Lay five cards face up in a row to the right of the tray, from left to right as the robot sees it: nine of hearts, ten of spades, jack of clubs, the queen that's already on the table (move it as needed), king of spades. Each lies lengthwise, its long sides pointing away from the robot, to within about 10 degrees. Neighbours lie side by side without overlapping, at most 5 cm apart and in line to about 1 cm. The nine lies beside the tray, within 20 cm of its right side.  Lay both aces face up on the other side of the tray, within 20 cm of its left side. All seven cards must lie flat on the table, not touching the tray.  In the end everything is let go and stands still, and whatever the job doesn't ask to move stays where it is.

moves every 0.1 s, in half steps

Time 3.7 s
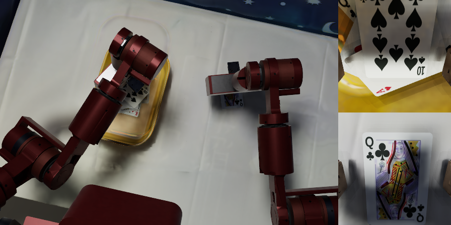C577 R540798334498598520600500509074e558744252 L472791336493600502433497426074e443737275

R500506500 L500510500
L500508500
L500504500
Re511502502
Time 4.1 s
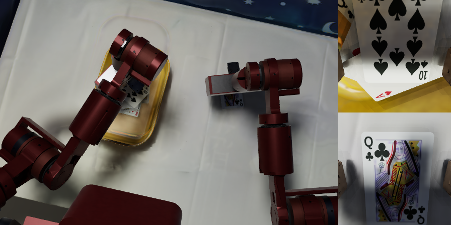C577 R539799334498598520600500509074e558744252 L472793336493600502433497426074e443738275

Re511502502
hold
hold
hold
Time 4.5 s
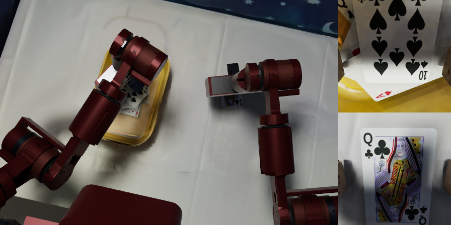C577 R540800334498598520600500509074e559745252 L472793336493600502433497426074e443738275

hold
R500506500 L500508500
R500510500 L498516500
R500508500 L498512500
R500506500 L500508500e507494496
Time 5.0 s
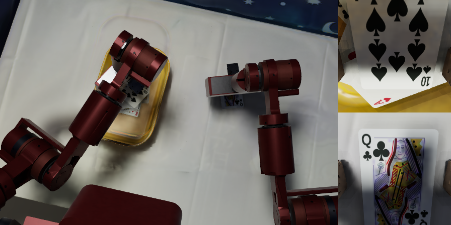C577 R540801334498598520600500509074e559745252 L472795336493600502434497425074e442738275

R500504500500500500476 L500504500498500500476e507494496
R500502498500500500476 L502500500498500500476
R500500500500500500492 L500500500500500500491
R500500500500500500495 L500500500500500500495
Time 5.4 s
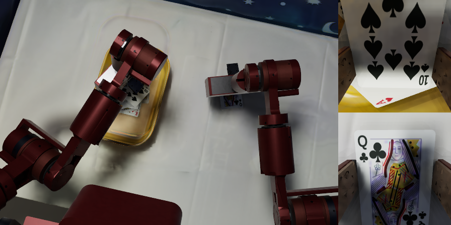C577 R540801334498598520600500510056e559745252 L472795336493600502434497425056e443737275

R500500500500500500495 L500500500500500500495
R500500500500500500495 L500500500500500500495
R500488500500500500505 L500488500500500500505
R500474500 L500474500
R500462500 L500462500
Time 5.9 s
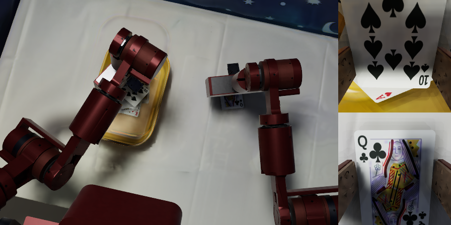C577 R540798334498598520600500510056e559744252 L472792336492600501434496425056e443737275

R500456500 L500456500
R500474500 L500474502
R498494500e509500504 L500494502
Re511500502
